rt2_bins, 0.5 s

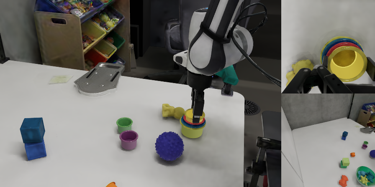R 401 -276 75, 0 1 -100, -18 98 1, 65. Camera 355 543 646, 23 -82 -52, -96 -27 0

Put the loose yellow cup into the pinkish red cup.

0 128 128 128 128 128 128 181
